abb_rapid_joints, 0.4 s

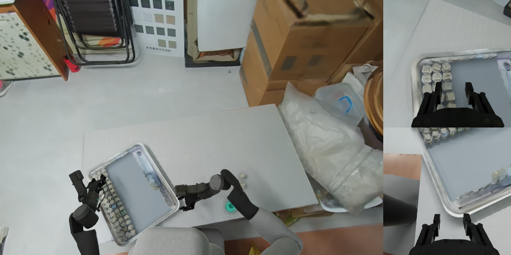R joints 25 35 -49 -107 -2 32 68, 272 10 120, -16 65 -74, 98 20 -4, 38. L joints 27 10 -26 -121 -41 45 14, 382 420 130, 76 21 -61, 41 -89 21, 39. Camera 52 -44 1221, 50 1 -87, 2 -100 0
T_ROB_R: MoveAbsJ [24.5,35.5,-49.2,-107.1,-2.1,31.8,68.2], vmax, fine, tool0;
T_ROB_R: g_MoveTo 38.4;
T_ROB_L: MoveAbsJ [26.6,9.6,-26.3,-120.8,-41.3,44.5,14.3], vmax, fine, tool0;
T_ROB_L: g_MoveTo 38.7;

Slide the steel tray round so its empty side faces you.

T_ROB_R: MoveAbsJ [35.0,26.7,-63.4,-97.8,-1.2,27.9,69.9], vmax, fine, tool0;
T_ROB_R: g_MoveTo 37.6;
T_ROB_L: MoveAbsJ [27.0,8.7,-28.8,-117.1,-43.5,41.5,15.2], vmax, fine, tool0;
T_ROB_L: g_MoveTo 38.3;
